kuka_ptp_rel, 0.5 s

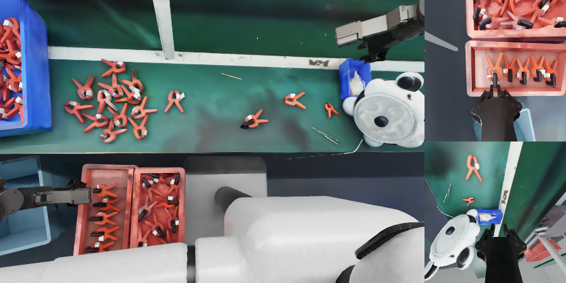R joints 129 40 -134 -94 24 33 68, 468 -292 196, 16 -19 -97, 98 13 14, 26. L joints -34 96 105 -71 -7 -45 -24, 79 553 -99, -1 -36 -93, -100 2 0, 10. Camera 150 195 718, 13 -10 -99, -2 -99 10

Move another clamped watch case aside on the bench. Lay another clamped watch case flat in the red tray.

R: GRIP(25.9)
L: PTP_REL {A1 0.58, A2 -2.13, A3 0.90, A4 2.74, A5 1.31, A6 -0.84, A7 2.35}
L: GRIP(0.0)
